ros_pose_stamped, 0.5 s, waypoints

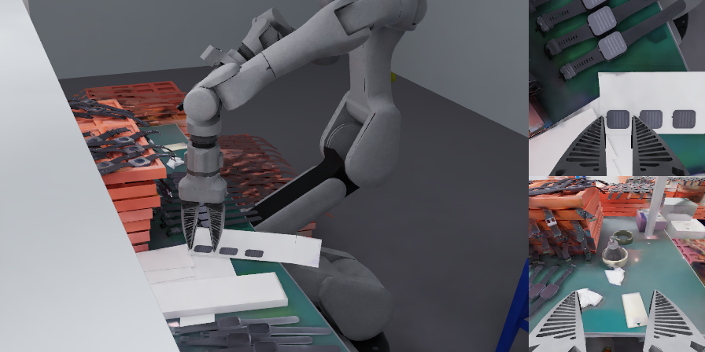R 190 -288 123, 75 -1 -66, -1 -100 0, 119. L 332 352 25, 4 -1 -100, -88 47 -4, 46. Base. Camera 741 1810 813, -33 -86 -38, -93 36 0
right_pose: {position: {x: 0.1901, y: -0.2878, z: 0.1227}, orientation: {x: 0.911, y: -0.002, z: 0.413, w: 0.003}}
right_gripper: {position: 0.1188}
left_pose: {position: {x: 0.3323, y: 0.3522, z: 0.0251}, orientation: {x: -0.515, y: 0.857, z: -0.015, w: 0.012}}
left_gripper: {position: 0.0458}
base: {forward: 0.0000, left: 0.0000, turn_left: 0.000}

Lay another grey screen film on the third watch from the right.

right_pose: {position: {x: 0.1902, y: -0.2879, z: 0.1229}, orientation: {x: 0.910, y: -0.002, z: 0.414, w: 0.003}}
left_pose: {position: {x: 0.3321, y: 0.3522, z: 0.0222}, orientation: {x: -0.515, y: 0.857, z: -0.015, w: 0.011}}
left_gripper: {position: 0.0461}
base: {forward: -0.0001, left: 0.0001, turn_left: 0.000}
